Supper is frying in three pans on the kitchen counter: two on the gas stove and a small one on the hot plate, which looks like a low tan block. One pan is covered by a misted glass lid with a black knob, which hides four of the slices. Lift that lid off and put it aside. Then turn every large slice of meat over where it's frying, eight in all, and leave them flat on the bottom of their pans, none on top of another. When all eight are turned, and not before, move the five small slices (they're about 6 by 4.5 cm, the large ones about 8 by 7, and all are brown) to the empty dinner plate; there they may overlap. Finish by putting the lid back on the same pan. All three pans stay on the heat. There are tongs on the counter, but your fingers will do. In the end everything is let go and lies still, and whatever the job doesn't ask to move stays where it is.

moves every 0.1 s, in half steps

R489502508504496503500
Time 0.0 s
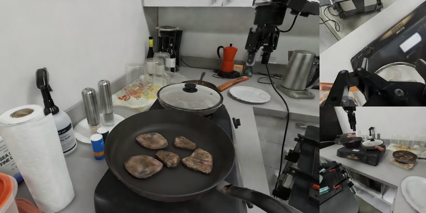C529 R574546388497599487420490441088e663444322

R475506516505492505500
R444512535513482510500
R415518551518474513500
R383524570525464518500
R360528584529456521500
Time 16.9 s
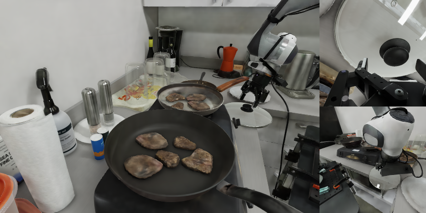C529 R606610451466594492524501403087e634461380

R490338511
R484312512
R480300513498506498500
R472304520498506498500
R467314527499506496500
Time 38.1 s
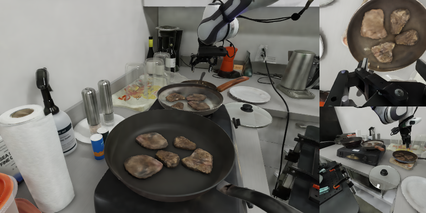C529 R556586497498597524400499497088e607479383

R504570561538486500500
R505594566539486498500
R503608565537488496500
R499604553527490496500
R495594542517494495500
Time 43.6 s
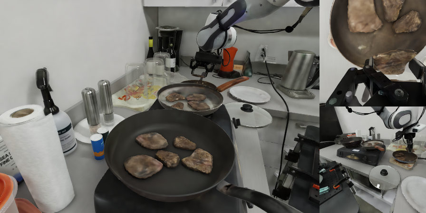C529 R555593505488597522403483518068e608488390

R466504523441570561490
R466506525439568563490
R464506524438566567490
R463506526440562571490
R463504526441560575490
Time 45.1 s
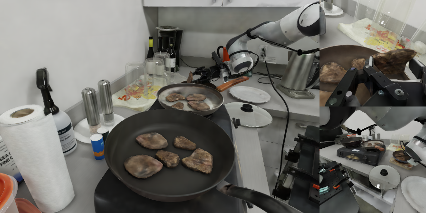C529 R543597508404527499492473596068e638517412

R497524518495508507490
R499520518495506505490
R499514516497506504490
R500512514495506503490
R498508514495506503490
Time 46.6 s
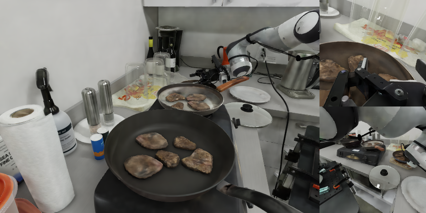C529 R543600511403524502496475597088e638522412

hold
hold
hold
hold
hold
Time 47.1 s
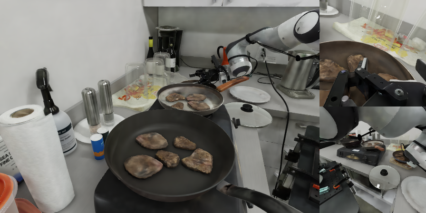C529 R542601511403524502496475597088e637521412

hold
R503486496501498494500
R503476496502498486500
R500446488503498468500
R498422475502498450500
R493392444500498429500
R493370418498498415500
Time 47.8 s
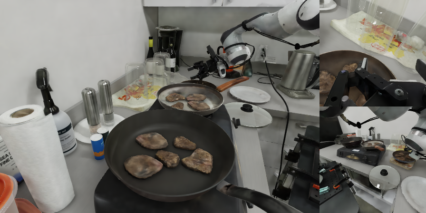C529 R538590511410543504492475596088e632507408

R497358386495500408500
R504354365496502404500
R512358354493506406500
R518364353493508408500
R520370355493510410500
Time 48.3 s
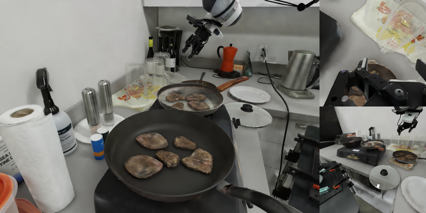C529 R529560491446584503481484597088e618475387

R521374358491508409500
R523386374492508416500
R521394396493508422500
R521422433496508439500
R523448461498506451500
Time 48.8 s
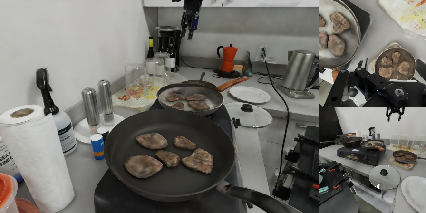C529 R527536467488599500480497598088e611467373

R526480492499504467500
R527504510498502477500
R526516516499500484500
R526516516498500488500
R524512512498500489500
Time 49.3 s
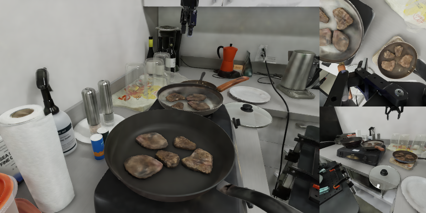C529 R527535466496600500482499598088e608470374

R523508508498500489500
R519506507499500492500
R511504506
R506504503
hold
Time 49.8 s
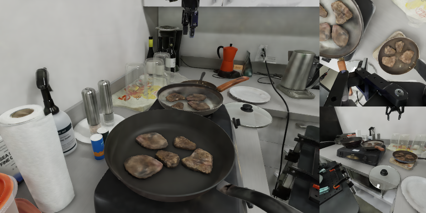C529 R530536467500600500482500598088e607471375

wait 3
R501500494498490500500
R502504490496482499500
R501508480492460501500
R503514472490442500500
R502520464486420502500
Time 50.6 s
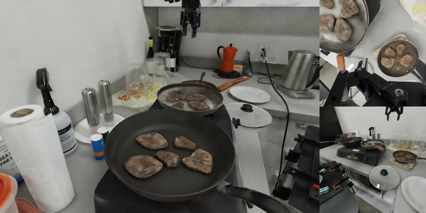C529 R530536465501600497464503593088e607471375

R505526456482406501500
R506530450479398505500
R506532448479394507500
R506532448478392509500
R509530447476392510500
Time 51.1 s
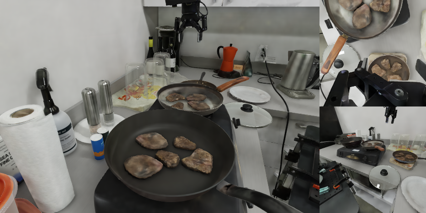C529 R531541457504599486416511554088e608472377

R509530445476390512500
R509530447475392514500
R507530446475392518500
R507530446474392520500
R507530446474392522500
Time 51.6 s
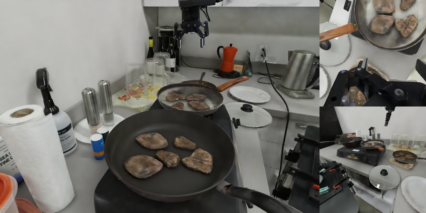C529 R532546449508596475401506489088e609473379

R509530447474394524500
R509530447473394526500
R509530447473394528500
R507530446473396530500
R507528446472396532500
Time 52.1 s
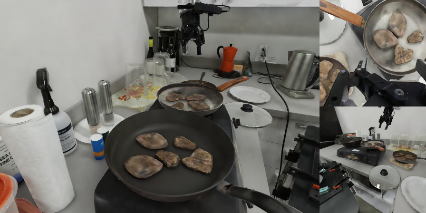C529 R533551440512593465428484432088e610474381

R507528444472398534500
R507528446472398536500
R507528446469398538500
R507528446469398540500
R507530446469400541500
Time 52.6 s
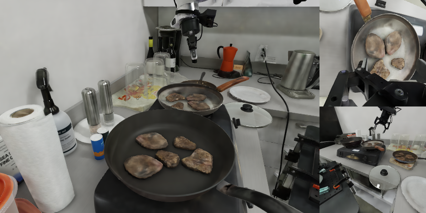C529 R535555432517588456486458410088e610476383

R507530446469402543500
R507530446468402545500
R507528446468404547500
R507528444468404549500
R505528444465406551500
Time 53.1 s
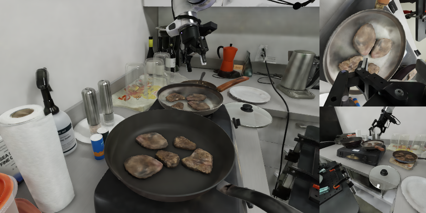C529 R536560424520584449549447431088e611478385

R505528444465406553500
R505528444465408555500
R505528444464408557500
R507528444464410559500
R505526444462410561500
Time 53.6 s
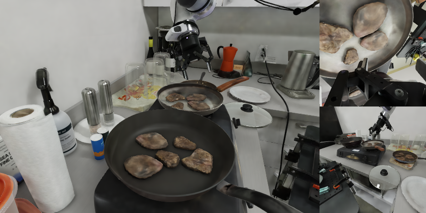C529 R537565416523579443590461482088e613480388

R505526444462412561500
R505524446464420557500
R504524450467428553500
R503518458475442542500
R502514464480456533500
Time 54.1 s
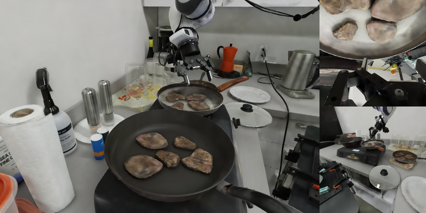C529 R538569410525574437596492528088e614482391

R501508472489472520500
R500504478494482513500
R499500482497488508500
R501500484497490506500
R501500484499492506500
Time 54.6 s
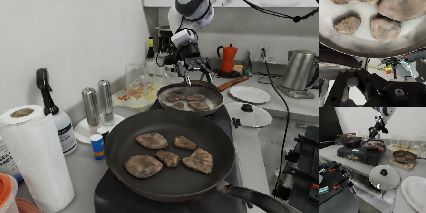C529 R538570409525573437594498535088e615483392

R499500484499492506500
R498502486499494504500
R500502490
R501502496
hold
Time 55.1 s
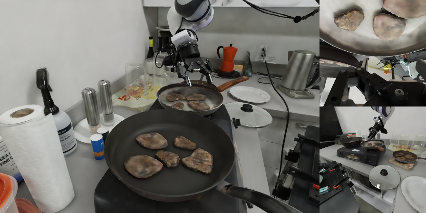C529 R538570406526572436592500538088e615483392

hold
R502498502
R502496502
hold
hold
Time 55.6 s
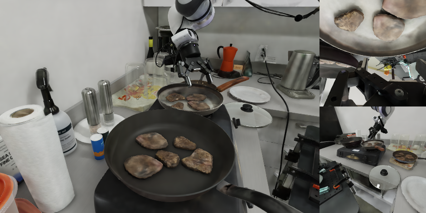C529 R538570407526573437592500538088e615482391

hold
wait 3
R500512500500496500500
R501522496500490500500
R503544494500482500500
R502562490500476500500
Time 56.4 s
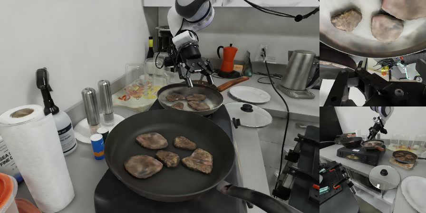C529 R539572406529574439590500543088e615482391

R500576490498476500500
R496584489498478498500
R495578495498484500500
R492568499498492500500e485550520
R491552503e492546521
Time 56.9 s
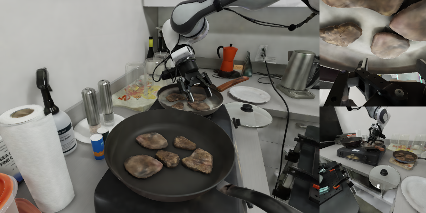C529 R540585405536574443585499553088e611487392

R491540505
R488526502
R488518502
R486512500
R486508500
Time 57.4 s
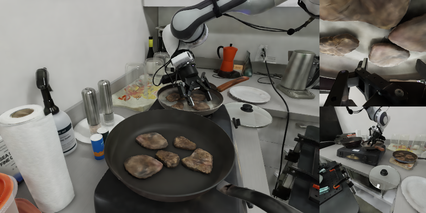C529 R541588405537574443585499553088e611490394

R486508500
R486508500
R486508500
R488506500
R489504502498502500460
R494500501498502498460
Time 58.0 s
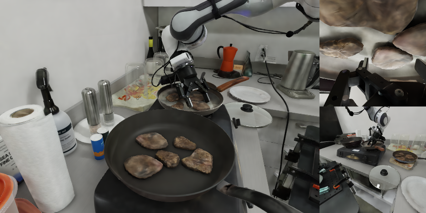C529 R539589405536574442585501553081e611491394

R498498502500502498460
R500498498500500498460e505508507
R501502494498500498460e505508507
R503502494498500498460
R503490494498500500460
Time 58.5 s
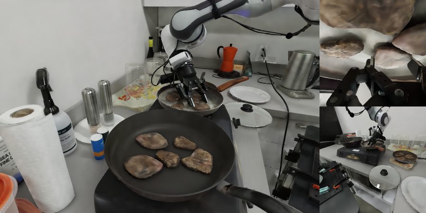C529 R539589406535573442585500552064e611493395

R503478494500498500460
R503442494
R505406497
R506388501
R509382506
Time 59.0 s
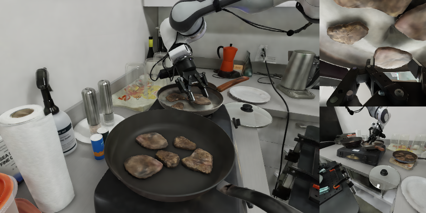C529 R538580405536573442585501553064e612491395

R510410504e516458486
R509440497e514470490
R509466495
R509480495
R509484495
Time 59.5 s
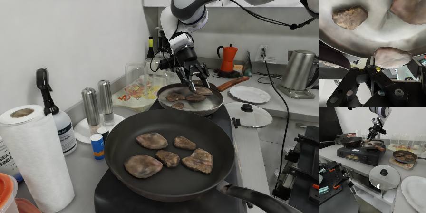C529 R538573406536574443585501553064e614488394

R507484495
R507484495
R507484495
R505486495
R505492497
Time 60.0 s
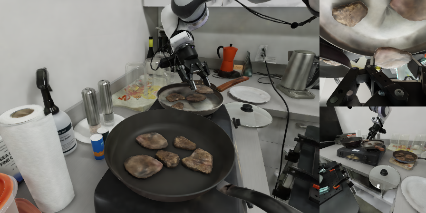C529 R538571405536573442585500553064e614487394

R505498497
R504502499
R502504500
R500506502
R497504504
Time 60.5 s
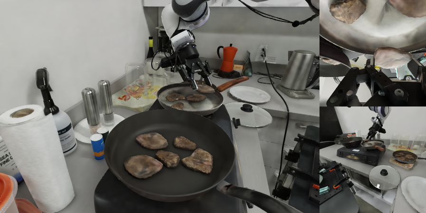C529 R540571405536573442585500553064e615486393

R495504503
R495504503
R496502501
R496502501
R496502501
R496502501
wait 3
R498500500501508496490
R496498499502516490490
R496496497505534481490
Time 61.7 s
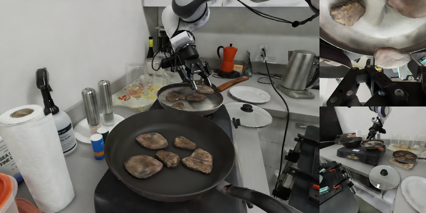C529 R539571405535573441587498549064e615486393

R494492497507550473490
R490488496510568461490
R493486495512580453490
R493486493509586445490
R495486491507590442490
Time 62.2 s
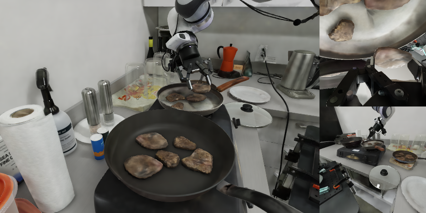C529 R537569404524568431596473506064e616485393

R500488488504590438490
R502490486503588436490
R505488485499586433490
R505488485495586430490
R503488482491584430490
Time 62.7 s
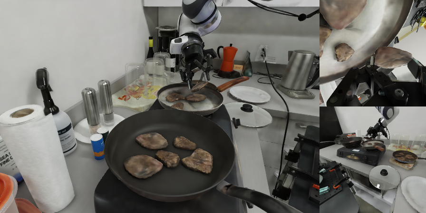C529 R535567403507561421567439459064e619481393

R505490483490582427490
R505490481486580427490
R505490481484580424490
R504490478480578424490
R506490477478576423490
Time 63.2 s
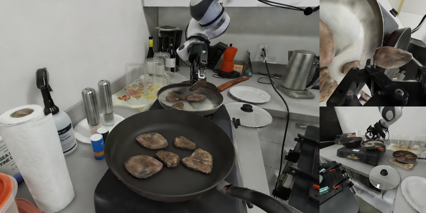C529 R533565402490553416508416446064e622476391

R506490477474576423490
R506490475472574422490
R506490475468572422490
R505492472466572421490
R505492472462570421490
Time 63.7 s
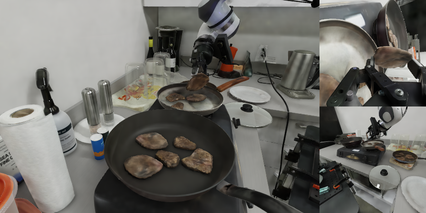C529 R531563402472546416448419473064e625471387

R505492470460570420490
R505492470458568420490
R505494468456566420490
R503496468452564421490
R504500466450564423490
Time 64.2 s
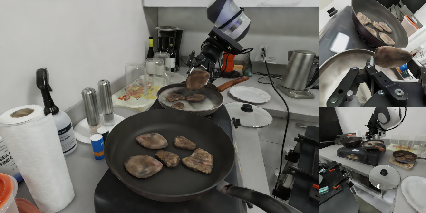C529 R530561401455541421416451523064e627465382

R502510466448564422490
R502518464446564424490
R502530464443562426490
R500540464441562427490
R502550464446554434490
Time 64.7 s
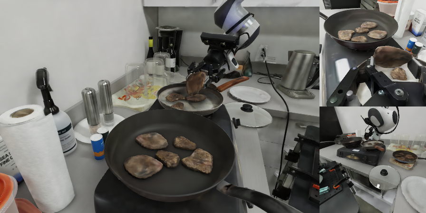C529 R529565401440539430425502566064e629461377

R502558464451546441490
R502560464462532457490
R499558467471522469490
R497552469479512480490
R494550473486504488490e477520516
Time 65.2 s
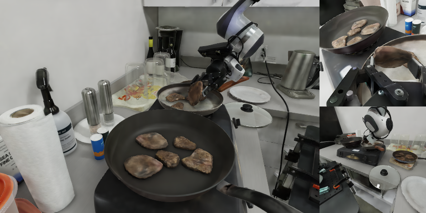C529 R530574400434541437443528577064e628461377

R492544472489500492490e477522516
R492538474491496494490
R490530474492496497490
R490522476492494497490
R489518478492494499490
